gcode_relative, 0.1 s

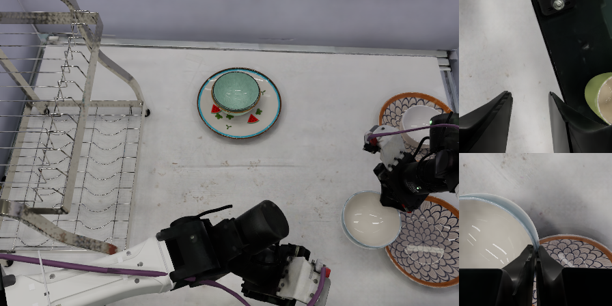R 272 -288 137, 23 37 -90, 73 -68 -10, 3. L 95 -78 180, -21 -73 -64, -95 31 -4, 39. Camera -9 25 908, 43 0 -90, 3 -100 1

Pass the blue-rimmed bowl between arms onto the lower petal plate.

T1 G91 G1 X-0.4 Y-13.0 Z-1.1 A0.2 B-0.1 C0.2 S0.0
T2 G91 G1 X-11.2 Y5.4 Z-5.6 A-0.2 B0.5 C1.0 S40.4
